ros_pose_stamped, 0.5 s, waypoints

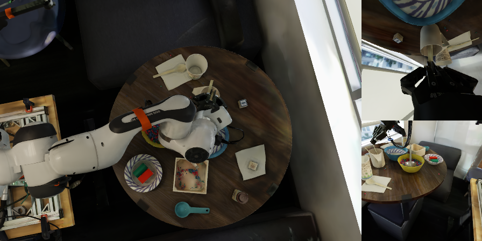R 812 113 156, 35 65 -67, -88 48 0, 9. Camera 644 -132 1347, 2 14 -99, 98 -19 0
pose: {position: {x: 0.8124, y: 0.1126, z: 0.1561}, orientation: {x: -0.468, y: 0.786, z: 0.208, w: 0.347}}
gripper: {position: 0.0093}

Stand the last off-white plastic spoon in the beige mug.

pose: {position: {x: 0.8128, y: 0.1139, z: 0.1555}, orientation: {x: -0.468, y: 0.785, z: 0.209, w: 0.348}}
gripper: {position: 0.0276}
